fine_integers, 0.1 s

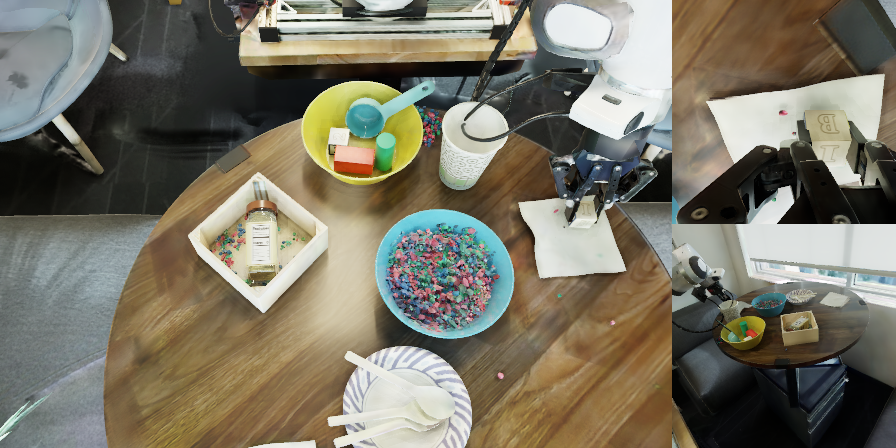R 566 252 25, 36 -3 -93, 7 100 0, 29. Camera 938 -98 728, -45 0 -89, 0 100 0
56618,25202,2457,1038,27737,-206,2932

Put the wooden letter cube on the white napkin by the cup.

57386,25446,2319,1031,27610,-246,35
